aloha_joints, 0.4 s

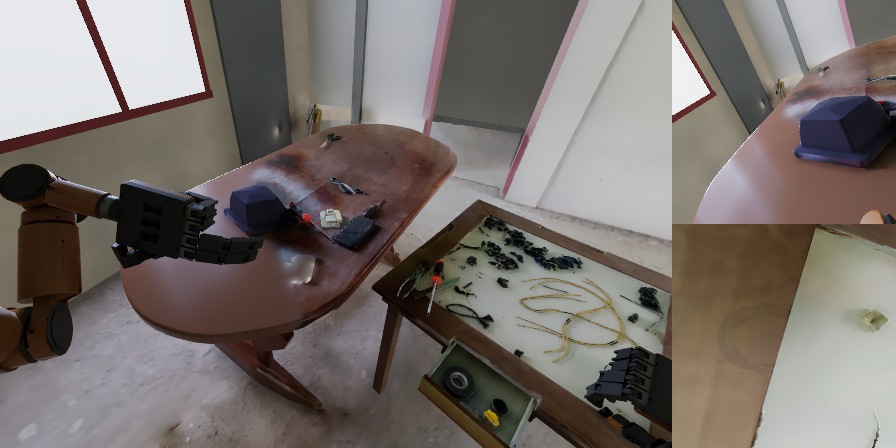R joints 75 -43 40 31 -143 -105 8, 376 -608 23, 19 14 -97, -93 -30 -22, 15, tips -96 -83 139, -91 -106 143, -55 -105 136, -37 -90 41, -19 -109 34. L joints -111 -68 -134 95 -97 -118 -51, 630 314 305, 85 0 -53, 16 -95 27, 151, tips -94 46 167, -183 208 115, -160 232 110, -37 91 42, -19 109 35. Torso joints 500. Base. Camera 91 -2 739, 80 0 -60, 2 -100 1
[-1.937, -1.185, -2.340, 1.659, -1.690, -2.055, -0.892, 1.00, -0.094, 0.046, 0.167, -0.183, 0.208, 0.115, -0.160, 0.232, 0.110, -0.037, 0.091, 0.042, -0.019, 0.109, 0.035, 1.304, -0.750, 0.703, 0.544, -2.500, -1.839, 0.137, 0.10, -0.096, -0.083, 0.139, -0.091, -0.106, 0.143, -0.055, -0.105, 0.136, -0.037, -0.090, 0.041, -0.019, -0.109, 0.034, 0.500, 0.000, 0.000, 0.000]

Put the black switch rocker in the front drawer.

[-1.937, -1.185, -2.340, 1.659, -1.690, -2.055, -0.892, 1.00, -0.094, 0.046, 0.167, -0.183, 0.207, 0.115, -0.160, 0.232, 0.110, -0.037, 0.091, 0.042, -0.019, 0.109, 0.035, 1.113, -0.572, 0.767, 0.908, -2.443, -1.738, 0.012, 0.09, -0.096, -0.083, 0.139, -0.091, -0.106, 0.142, -0.055, -0.105, 0.136, -0.038, -0.091, 0.042, -0.019, -0.109, 0.035, 0.500, 0.000, 0.000, 0.000]
